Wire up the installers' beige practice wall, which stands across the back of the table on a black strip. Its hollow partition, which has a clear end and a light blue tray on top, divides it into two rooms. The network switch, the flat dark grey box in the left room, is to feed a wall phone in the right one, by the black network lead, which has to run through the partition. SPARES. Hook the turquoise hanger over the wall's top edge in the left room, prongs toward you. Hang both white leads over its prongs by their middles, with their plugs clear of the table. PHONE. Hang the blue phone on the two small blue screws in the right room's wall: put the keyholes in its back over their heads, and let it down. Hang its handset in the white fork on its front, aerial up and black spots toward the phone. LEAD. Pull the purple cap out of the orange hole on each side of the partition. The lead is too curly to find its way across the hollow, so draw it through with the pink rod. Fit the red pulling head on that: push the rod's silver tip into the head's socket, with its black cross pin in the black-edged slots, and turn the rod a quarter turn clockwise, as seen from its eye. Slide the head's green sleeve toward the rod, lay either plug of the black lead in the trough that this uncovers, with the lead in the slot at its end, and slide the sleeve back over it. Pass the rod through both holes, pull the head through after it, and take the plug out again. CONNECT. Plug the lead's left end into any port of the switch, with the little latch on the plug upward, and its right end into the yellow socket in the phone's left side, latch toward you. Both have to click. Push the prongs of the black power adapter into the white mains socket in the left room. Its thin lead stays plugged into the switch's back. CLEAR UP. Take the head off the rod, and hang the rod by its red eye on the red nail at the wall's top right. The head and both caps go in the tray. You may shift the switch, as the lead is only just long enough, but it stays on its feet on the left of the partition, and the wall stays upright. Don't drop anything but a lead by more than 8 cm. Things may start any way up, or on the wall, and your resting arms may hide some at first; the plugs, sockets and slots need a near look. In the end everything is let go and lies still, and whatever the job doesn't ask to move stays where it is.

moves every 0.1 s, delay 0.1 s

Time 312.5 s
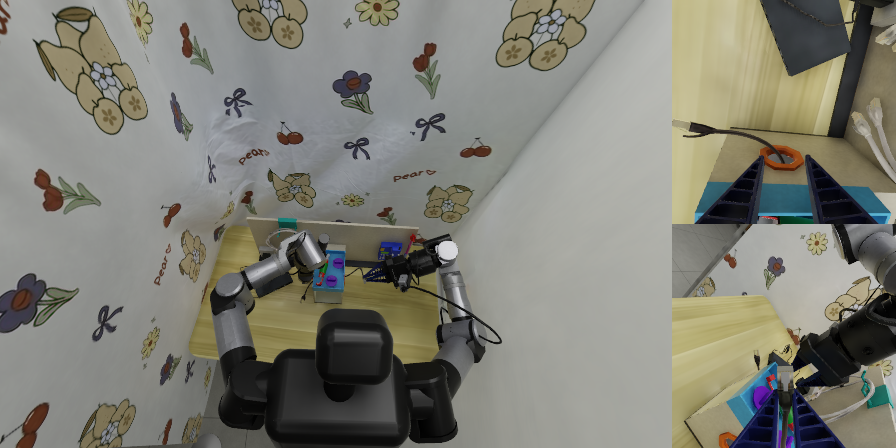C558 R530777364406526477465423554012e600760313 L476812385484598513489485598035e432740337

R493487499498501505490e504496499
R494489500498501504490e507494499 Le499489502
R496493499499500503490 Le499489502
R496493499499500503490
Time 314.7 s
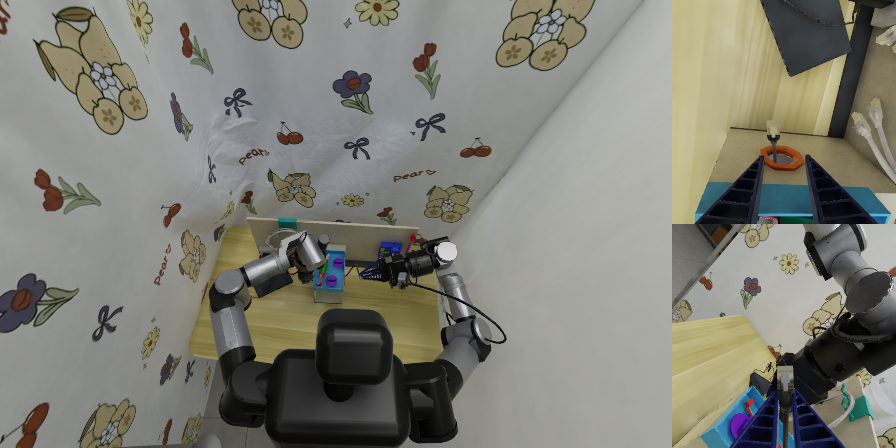C558 R526769363404513477476423559012e603759312 L475812385484598512488486598035e432736338

L498515494493498498500
L498512497496499499500
L500511498
L499510498
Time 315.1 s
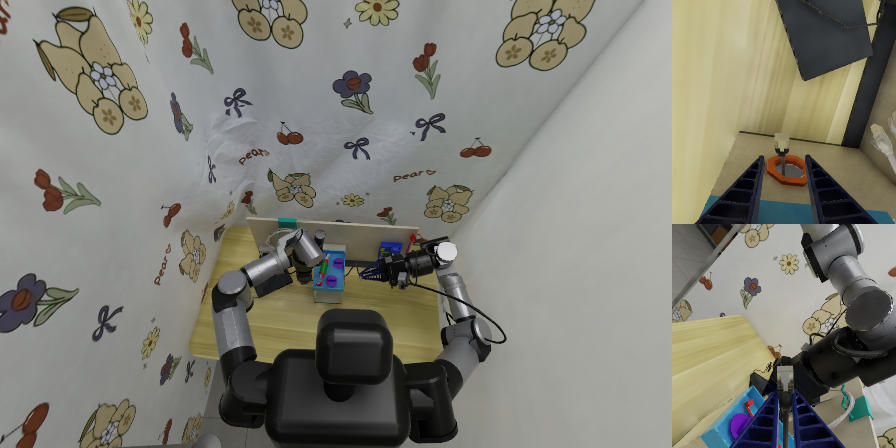C558 R526769363404513477476423559012e603759312 L474817384486599505486493599035e433738338

L499507498
L500506499
L500507500
L500508499
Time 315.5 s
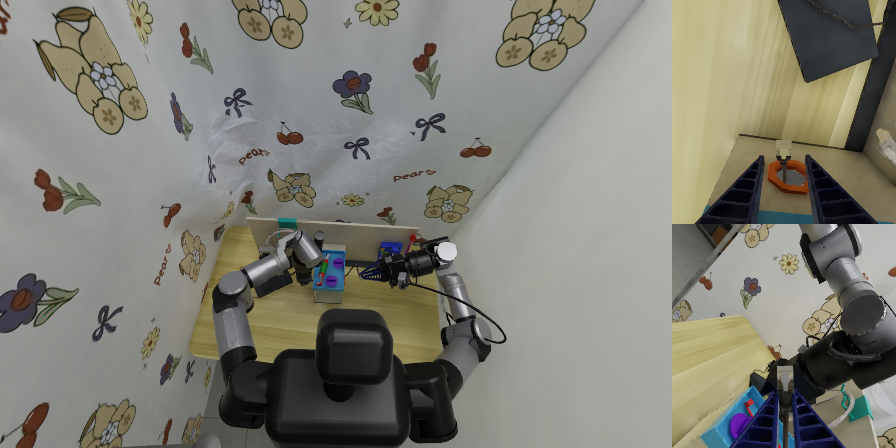C558 R526769363404513477476423559012e603759312 L474819384486599504486494599035e433739338

L499507499
L499507499
L500505499
L500503498
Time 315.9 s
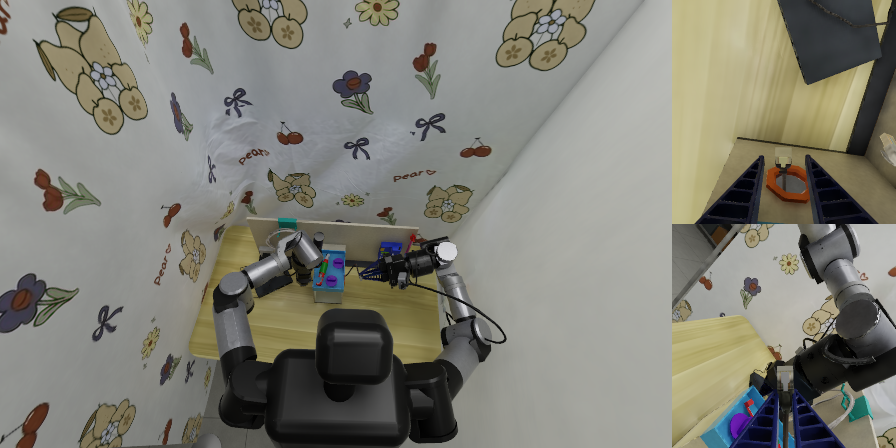C558 R526769363404513477476423559012e603759312 L473821384486599504486494599035e433740337

L501502499
L500502499499500500465
L500502499499500500465
L501501499499500500478
